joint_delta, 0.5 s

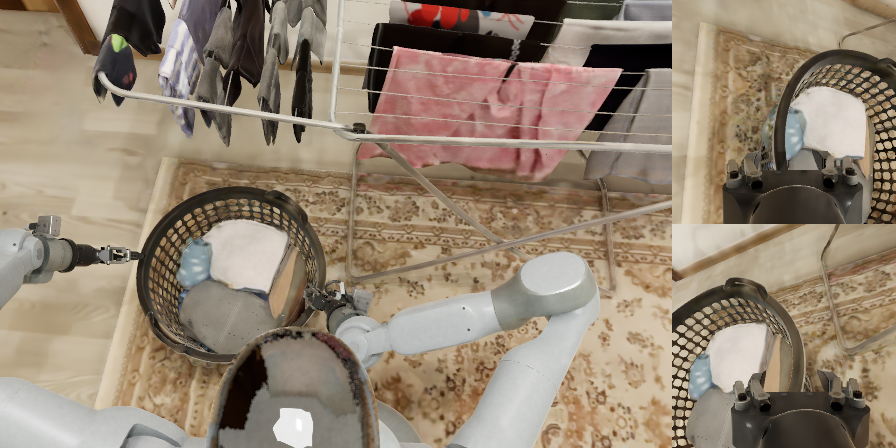R joints -151 -60 87 124 135 35 53, 414 17 346, 60 29 -75, -3 -92 -38, 67. L joints 100 24 -21 -82 -116 24 33, 458 477 351, 37 -39 -85, -7 -92 39, 67. Camera 0 -25 1531, 44 2 -90, 7 -100 2

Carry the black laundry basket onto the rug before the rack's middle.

R483491511491498513510499 L507507506497486489497499
